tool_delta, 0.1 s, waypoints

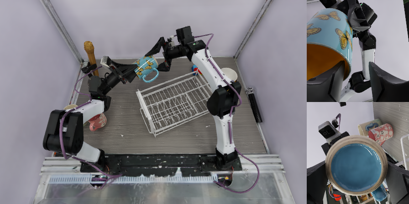R -23 566 551, -90 41 14, 37 90 -22, 84. L -95 539 487, 73 -26 63, -15 -96 -23, 41. Camera 856, -2 87 49, 100 2 0

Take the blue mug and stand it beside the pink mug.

R500498499500501499476 L509504508497503504501
